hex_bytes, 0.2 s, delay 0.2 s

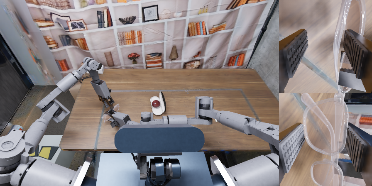R -190 840 585, -68 47 57, -35 -88 31, 46. L -192 826 648, 24 96 -17, 74 -29 -61, 43. Camera 917, 0 73 68, 100 0 0

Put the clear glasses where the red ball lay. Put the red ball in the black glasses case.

80080080080080080081F7FE7988098E87DC7F96DB
